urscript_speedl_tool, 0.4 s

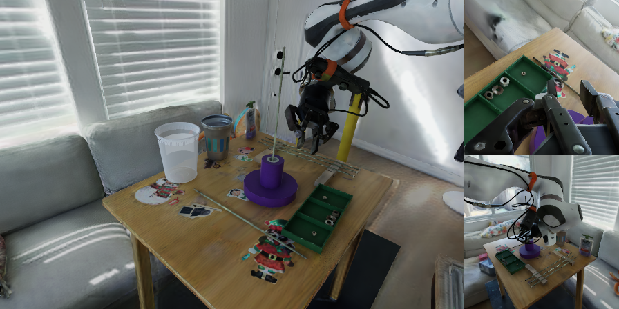R 177 277 550, -26 47 -84, -93 -34 9, 32. Camera 424, 1 48 88, 100 -2 0

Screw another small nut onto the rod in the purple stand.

speedl(in_tool([0.013, -0.039, 0.057, 0.47, -0.32, -0.47]), a=5)
rq_move(164)
